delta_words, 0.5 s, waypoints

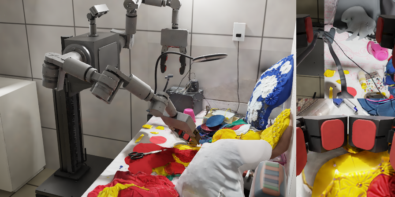R 244 879 1693, 40 78 48, 77 0 -64, 1. L 168 601 2187, -2 100 -3, 95 1 -31, 106. Camera 890, 0 34 94, 100 0 0

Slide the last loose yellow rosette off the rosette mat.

R left 6 away 5 tipaway 0 close 1 L right 0 tipaway 0
